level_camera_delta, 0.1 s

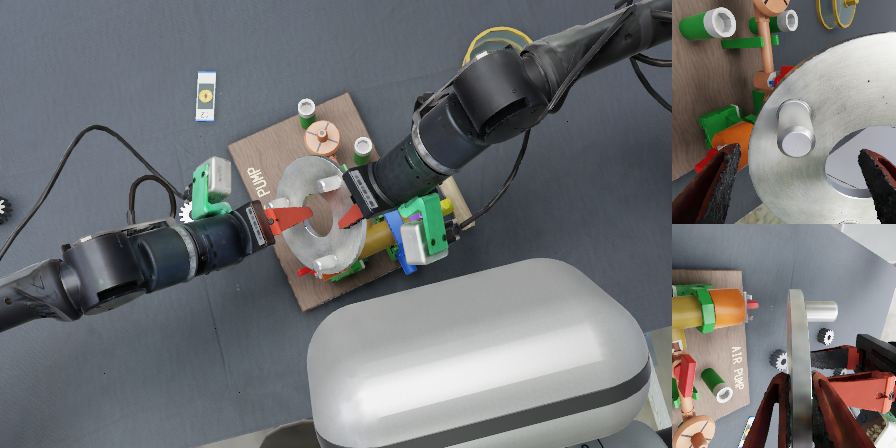R 16 790 151, -55 77 -33, -69 -64 -34, 8. L -56 846 149, 69 64 34, 62 -76 17, 62. Camera 1037, 0 98 17, 100 0 0

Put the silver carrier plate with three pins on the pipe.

R499497501501500501492 L498502500499500501501
